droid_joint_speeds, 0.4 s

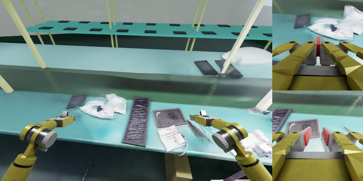R joints -94 81 -117 123 -15 -73 -151, 560 -401 171, 72 1 -69, 0 -100 -2, 32. L joints -84 -87 110 -123 15 73 -20, 556 426 170, 73 2 -69, 1 -100 -1, 0. Torso joints 348. Base. Camera 59 1 838, 76 0 -65, 0 -100 0

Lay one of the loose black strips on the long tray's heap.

[0.00, 0.00, 0.00, 0.00, 0.00, 0.00, 0.00, 0.59, 0.00, 0.00, 0.00, 0.00, 0.00, 0.00, 0.00, 1.00, 0.000, 0.043, 0.022, 0.022]
